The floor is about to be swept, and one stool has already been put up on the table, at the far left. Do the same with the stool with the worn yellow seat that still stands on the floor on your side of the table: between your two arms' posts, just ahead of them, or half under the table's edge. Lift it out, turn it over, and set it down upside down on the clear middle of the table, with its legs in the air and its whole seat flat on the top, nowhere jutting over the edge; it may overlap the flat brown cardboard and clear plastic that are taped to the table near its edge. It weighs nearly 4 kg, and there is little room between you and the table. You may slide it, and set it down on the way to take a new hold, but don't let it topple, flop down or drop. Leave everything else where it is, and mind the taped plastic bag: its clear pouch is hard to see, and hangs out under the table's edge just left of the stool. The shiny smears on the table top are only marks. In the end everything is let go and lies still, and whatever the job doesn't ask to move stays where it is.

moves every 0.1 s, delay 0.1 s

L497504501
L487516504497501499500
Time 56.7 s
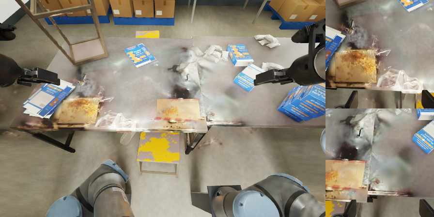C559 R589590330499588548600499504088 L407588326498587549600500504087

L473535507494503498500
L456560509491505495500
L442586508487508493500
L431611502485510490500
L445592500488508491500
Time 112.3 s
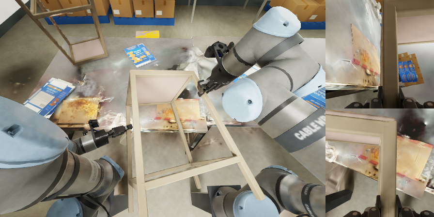C559 R542616339473595513591521535022 L461665323586518548529406483022

R500490522502498503490 L504490521502499501490
R501490522502498503490 L504490522503499501490
R501490522502498503490 L504489522503499501490
R500490520502499502490 L504490521
R500492517502500502490 L502490521502500501490
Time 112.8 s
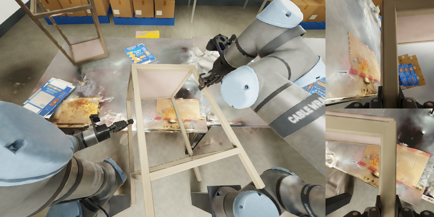C559 R543613345472595515590521537022 L462662329585517549530407481022

R499493515501501502490 L500491521501502501490
R499494513501502502490 L499491522500503502490
R498495512500503503490 L498491522500504502490
R498495512500504503490 L498491523500504502490
R498495511500504503490 L497491523500504502490
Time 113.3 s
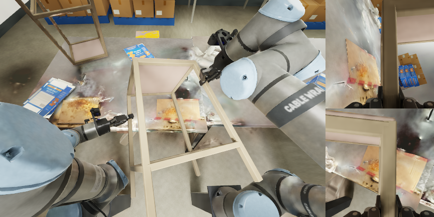C559 R544611350471594516591522536022 L462659335586518548531407479022

R498495511500504503490 L497491523500504502490
R498495511500504503490 L497491523500504502490
R498496511500504503490 L497491524500505502490
R498497511499504503490 L497492524499505502490
R498498510499505503490 L497492524499505502490
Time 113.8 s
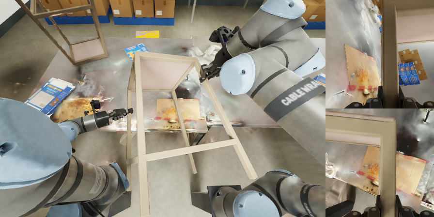C559 R544610353469594517592524531022 L461657342588520544532408478022

R498499510499505503490 L497493524499506502490
R497500510499505504490 L496493524499506502490
R497500510499505504490 L496494524499506502490
R497500510499505504490 L496494524499506502490
R497500510499505503490 L497494524499506502490
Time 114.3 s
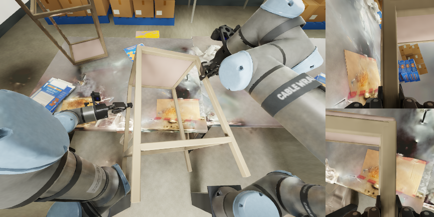C559 R544611356468593518593527526022 L460655349590523538533408477022

R497499508499504503490 L498495518499504502490
R498499508498504503490 L498494518498504502490
R498500509497504503490 L498494518497505503490
R498500511496505504490 L498493520496505503490
R499500512495505504490 L498492522495506503490
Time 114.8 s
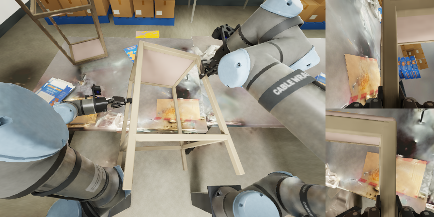C559 R545611358467593518593530521022 L459653355591525533534409478022

R499500512495506504490 L498492523495506503490
R499500513495506504490 L499491523495506503490
R499500513495506504490 L499491523495506503490
R499500511496505503490 L499492520495505503490
R499500512494505504490 L499492520494505503490
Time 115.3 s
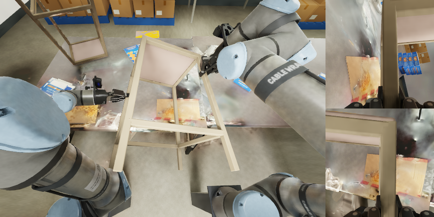C559 R545612362465592515593533513022 L458651362592530526535408481022

R500501513493505504490 L499491520493505504490
R500501514492505505490 L499490521492506504490
R500501515491505505490 L499490522491506504490
R500501515491505505490 L499489522491506504490
R500501513492505505490 L500491519492505504490
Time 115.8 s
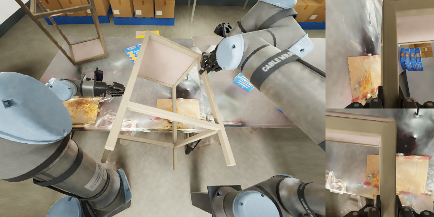C559 R546613366462592510593537505022 L458649368592535518538409486022

R500501514491505505490 L500490519491505504490
R501502515490505506490 L500489519490506505490
R501502516488505506490 L500488520488506505490
R501502517487506506490 L499488520487506505490
R501503517485506507490 L499487520485506506490
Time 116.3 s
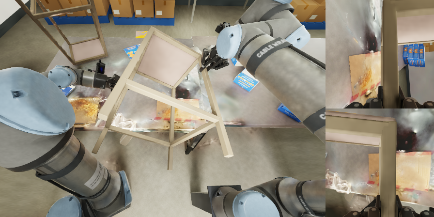C559 R547614370458591503591542496022 L457646373591541509541409493022

R501504518483506507490 L499487520484506507490
R501505519482506508490 L499486520482507507490
R501507519480507509490 L498486520480507508490
R500508520478507509490 L497486520478507508490
R500507517480506508490 L498488517480506507490
